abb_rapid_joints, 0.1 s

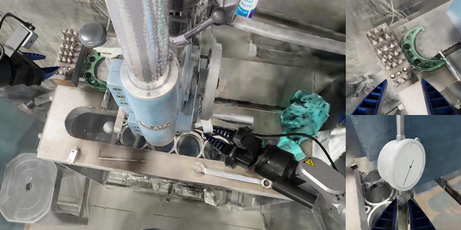R joints -45 -83 63 -115 3 -18 -20, 395 -82 45, 38 86 -32, 91 -41 -2, 16. L joints 50 120 51 -86 -46 -48 -55, 494 391 146, 55 -30 -78, -47 -88 0, 50. Camera 164 -10 878, 31 5 -95, 16 -99 0
T_ROB_R: MoveAbsJ [-45.5,-83.4,63.0,-114.9,2.8,-18.1,-20.4], vmax, fine, tool0;
T_ROB_R: g_MoveTo 15.5;
T_ROB_L: MoveAbsJ [50.1,119.7,51.2,-85.6,-46.1,-47.6,-55.4], vmax, fine, tool0;
T_ROB_L: g_MoveTo 49.9;

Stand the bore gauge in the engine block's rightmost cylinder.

T_ROB_R: MoveAbsJ [-45.7,-83.9,63.8,-116.2,3.8,-16.3,-20.5], vmax, fine, tool0;
T_ROB_R: g_MoveTo 0.0;
T_ROB_L: g_MoveTo 50.7;
